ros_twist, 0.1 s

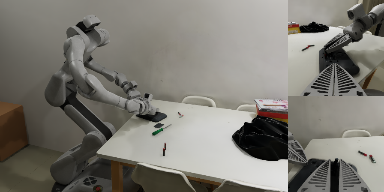R 412 136 47, 12 91 -41, 99 -13 0, 25. L 312 168 36, 76 -51 -40, -56 -83 -1, 0. Camera 967 -1675 838, -32 89 -34, 94 34 0

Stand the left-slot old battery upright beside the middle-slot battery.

right_twist: {linear: {x: 0.001, y: 0.019, z: -0.008}, angular: {x: 0.00, y: 0.00, z: 0.00}}
right_gripper: {position: 0.026}
left_twist: {linear: {x: 0.000, y: 0.000, z: 0.000}, angular: {x: 0.00, y: 0.00, z: 0.00}}
left_gripper: {position: 0.000}
